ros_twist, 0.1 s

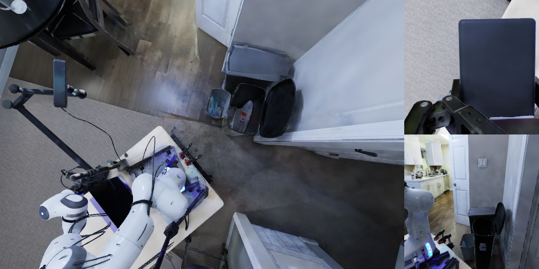R 316 390 28, 12 -23 -97, -87 -50 1, 76. Camera 60 -292 1089, 4 -2 -100, -64 -77 -1

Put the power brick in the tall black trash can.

twist: {linear: {x: -0.002, y: 0.000, z: 0.030}, angular: {x: 0.00, y: 0.00, z: 0.00}}
gripper: {position: 0.036}
